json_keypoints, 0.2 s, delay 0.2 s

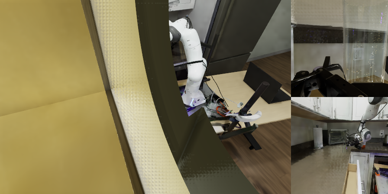R 474 -287 286, 78 57 -24, -59 80 -2, 88. Camera 581 812 1088, -15 -69 -71, -98 21 0
{"arm": {"points": [379.8, -355.5, 315.7, 505.8, -330.2, 287.7, 441.9, -243.7, 285.2]}}

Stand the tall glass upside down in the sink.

{"arm": {"points": [392.1, -327.6, 393.1, 494.1, -321.4, 310.2, 432.0, -233.5, 310.3]}}
